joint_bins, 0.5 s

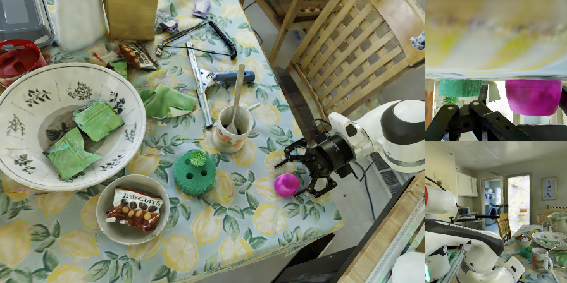R joints -109 77 49 -148 -17 151 -118, 360 33 19, 25 90 -36, -97 26 -1, 75. Camera 379 432 720, 22 -43 -88, -69 -70 17

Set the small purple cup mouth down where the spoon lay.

114 92 168 98 124 138 164 255
